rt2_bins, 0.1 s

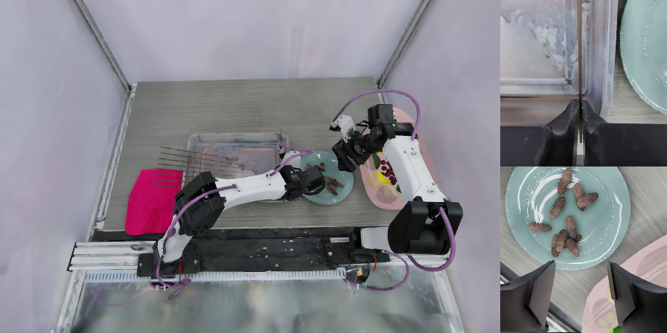R 271 -289 148, 34 35 -87, 71 -70 -1, 59. L 216 -85 63, 58 -1 -82, -6 -100 -3, 2. Camera -154 37 941, 47 -1 -88, -5 -100 -1

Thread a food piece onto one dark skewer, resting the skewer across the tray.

0 128 128 128 128 128 128 78 128 128 128 128 128 128 255
